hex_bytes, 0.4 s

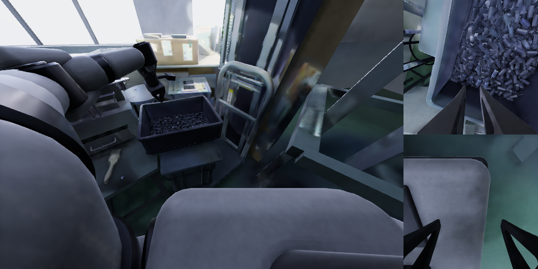R 259 765 91, -1 100 0, 100 1 0, 89. L -219 303 556, 6 98 19, 60 12 -79, 21. Base. Camera 505, 0 72 70, 100 -1 0

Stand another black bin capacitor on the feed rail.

80080080080080080003379B9B99906C16D0984C03800800800
